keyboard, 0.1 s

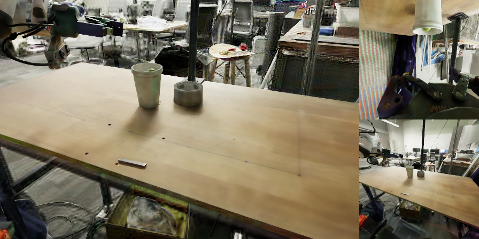R -146 95 695, 97 16 19, -19 -2 98, 85. Camera 315, 0 46 89, 100 -1 0

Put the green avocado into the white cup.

> f1
